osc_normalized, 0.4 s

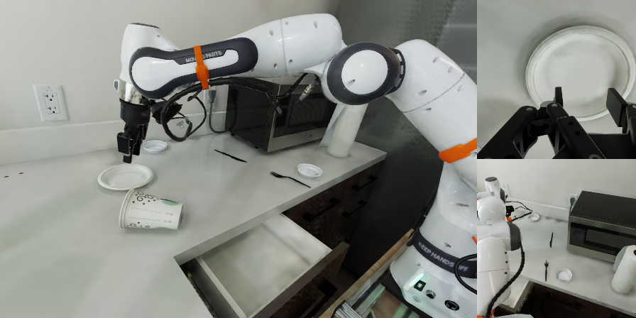R 647 518 84, 14 12 -98, -78 62 -3, 50. Camera -14 658 396, 70 -57 -42, -59 -80 11

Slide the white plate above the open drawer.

[-0.002, 0.000, 0.000, 0.000, 0.009, 0.002, -0.13]
